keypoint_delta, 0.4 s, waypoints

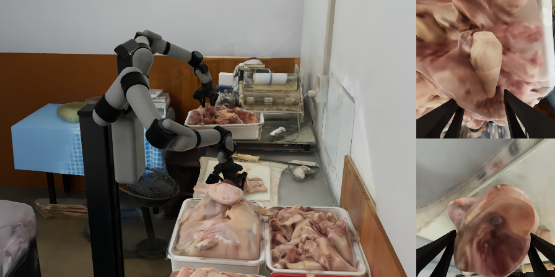R 98 817 1705, 25 94 25, -70 -1 72, 88. L 1 669 2304, 5 99 9, -88 0 48, 49. Camera 861, 0 34 94, 100 0 0

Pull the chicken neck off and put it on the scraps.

R498491497502501496496501503 L500488498496500502503500497
